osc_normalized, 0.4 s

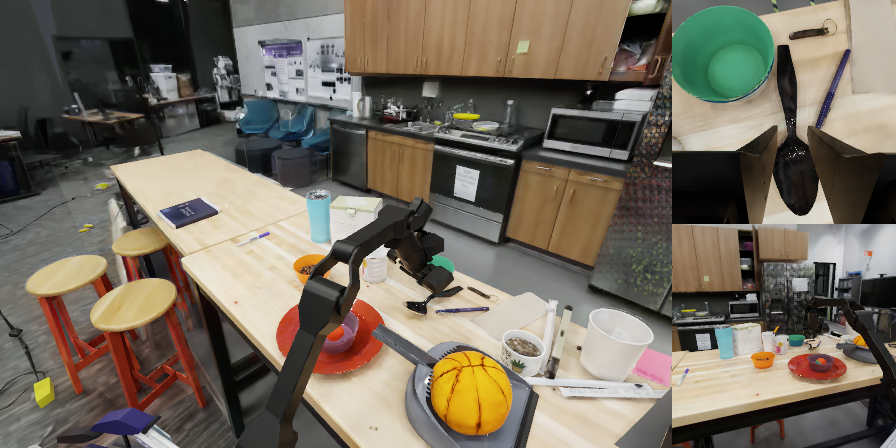R 551 33 77, 46 -15 -88, -31 -95 1, 27. Camera -121 -329 613, 63 64 -44, 70 -71 -4

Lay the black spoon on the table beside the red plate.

[0.058, -0.016, -0.128, -0.004, 0.020, 0.004, 0.37]
